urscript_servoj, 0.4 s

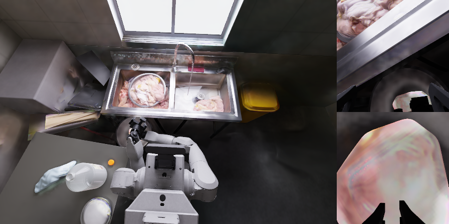R joints -41 2 94 62 -44 -36 -5, 422 329 -378, 23 49 -84, 95 -31 7, 15. L joints -14 -5 7 -142 -69 45 69, 446 242 -5, 80 -2 -60, -35 -83 -44, 89. Camera 44 -16 1124, 40 2 -91, 5 -100 0
servoj([-0.7081, 0.0284, 1.6378, 1.0873, -0.7700, -0.6305, -0.0899]) # right
rq_move(212) # right
servoj([-0.2488, -0.0830, 0.1223, -2.4757, -1.2014, 0.7900, 1.1985]) # left
rq_move(2) # left

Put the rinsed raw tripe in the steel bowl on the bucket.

servoj([-0.7048, 0.0317, 1.6418, 1.0904, -0.7677, -0.6261, -0.0907]) # right
rq_move(255) # right
